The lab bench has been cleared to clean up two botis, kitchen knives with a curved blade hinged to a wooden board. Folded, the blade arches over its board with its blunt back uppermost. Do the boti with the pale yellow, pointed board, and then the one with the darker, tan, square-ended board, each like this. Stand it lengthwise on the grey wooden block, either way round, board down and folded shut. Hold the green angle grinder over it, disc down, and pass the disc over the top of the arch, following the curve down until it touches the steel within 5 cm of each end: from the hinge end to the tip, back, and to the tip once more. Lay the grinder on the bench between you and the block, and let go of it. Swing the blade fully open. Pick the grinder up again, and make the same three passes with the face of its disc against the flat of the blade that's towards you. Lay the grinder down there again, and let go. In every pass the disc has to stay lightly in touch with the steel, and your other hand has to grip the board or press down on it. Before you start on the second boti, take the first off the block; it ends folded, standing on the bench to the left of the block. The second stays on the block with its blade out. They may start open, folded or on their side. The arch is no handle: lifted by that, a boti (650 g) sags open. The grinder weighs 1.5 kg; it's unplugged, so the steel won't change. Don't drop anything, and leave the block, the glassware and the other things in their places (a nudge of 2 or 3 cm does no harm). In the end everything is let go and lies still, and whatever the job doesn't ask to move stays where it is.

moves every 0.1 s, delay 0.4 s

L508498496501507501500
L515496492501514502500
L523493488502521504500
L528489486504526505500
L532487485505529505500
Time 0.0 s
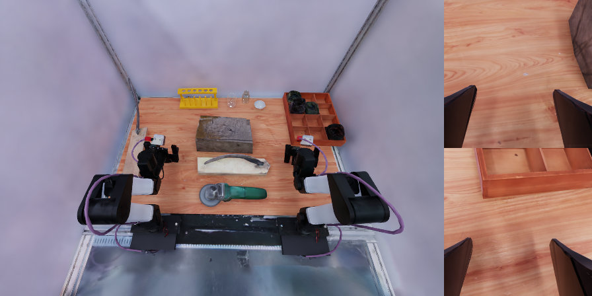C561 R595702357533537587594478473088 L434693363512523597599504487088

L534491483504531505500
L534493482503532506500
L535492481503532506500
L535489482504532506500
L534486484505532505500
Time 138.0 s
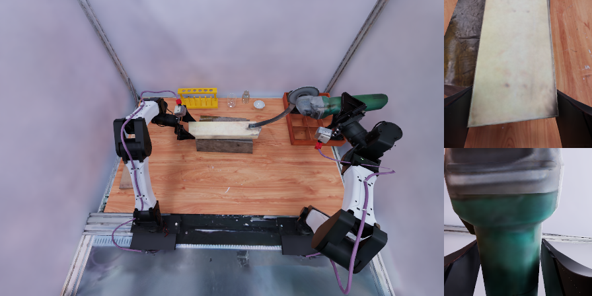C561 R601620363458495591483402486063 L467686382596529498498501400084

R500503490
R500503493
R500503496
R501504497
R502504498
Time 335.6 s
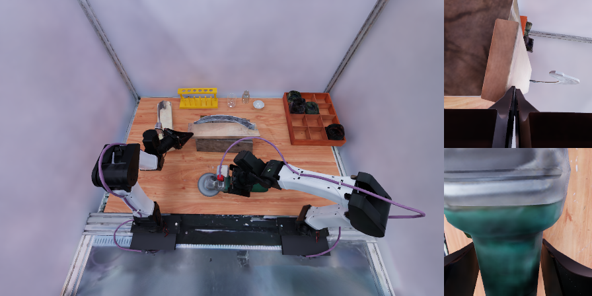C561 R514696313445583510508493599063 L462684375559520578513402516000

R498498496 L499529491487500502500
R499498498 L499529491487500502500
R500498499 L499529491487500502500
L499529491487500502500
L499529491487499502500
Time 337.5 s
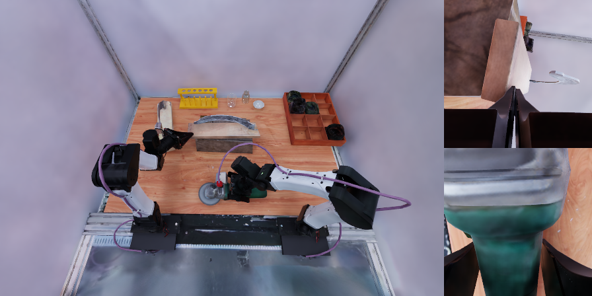C561 R514706308447585500502501600063 L462684375559520578513402516000

R502510500 L499529491487499502500
R503508500 L499529491487500502500
R502507500 L499529491487500502500
R502506500 L499529491487500502500
R503506499 L499529491487500502500
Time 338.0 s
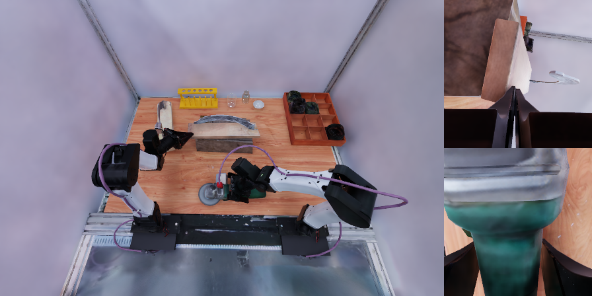C561 R514709308446584501502500600063 L462684375559520578513402516000

R504506499 L499529491487499502500
R504506499 L499529491488499502500
R505506499 L499529491487499502500
R505505499 L499529491487500502500
R505505499499501498526 L499529491487500502500
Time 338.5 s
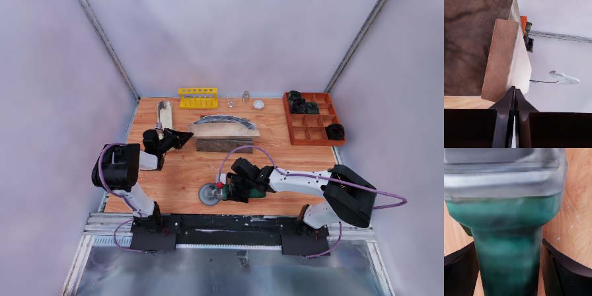C561 R513709308444583501502500600063 L462684375559520578513402516000

R505505498499501498526 L499529491487500502500
R505505498499501498525 L499529491487500502500
R518513493496502490500 L499529491487499502500
R528520490494503485500 L499529491487499502500
R528521490494503485500 L499529491487499502500
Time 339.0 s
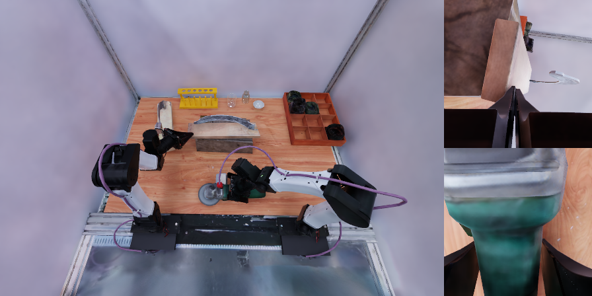C561 R511708309441581502501499600074 L462684375559520578513402516000

R528520490494503485500 L499529491488500502500
R526520489494502486500 L499529491487500502500
R524518489494502487500 L499529491487500502500
R520515490495501490500 L499529491487500502500
R516511491496500492500 L499529491488499502500
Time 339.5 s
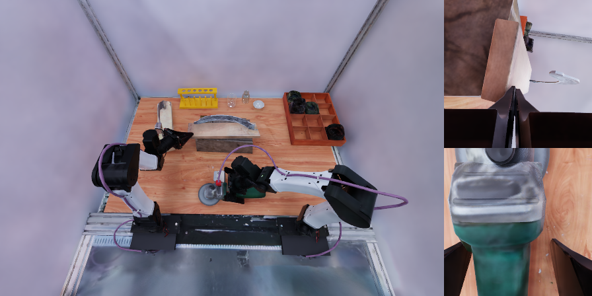C561 R507706311436576503501496600087 L462684375559520578513402516000

R511492493497500495500 L499529491487499502500
R507476494498499497500 L498529491487499502500
R503457497499499505500 L499529491487500502500
R496439502501500513500 L499529491487500502500
R495437503502499518500 L499529491487500502500
